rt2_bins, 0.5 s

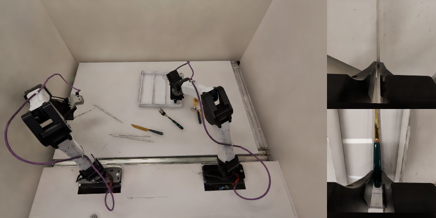R 451 -92 26, 49 1 -87, -2 -100 -2, 15. L 293 480 97, 22 -37 -90, -87 -50 -1, 5. Camera -186 10 954, 52 -2 -86, -3 -100 1

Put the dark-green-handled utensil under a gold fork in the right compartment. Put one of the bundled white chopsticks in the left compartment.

0 128 128 128 128 129 129 255 128 128 128 128 128 128 255
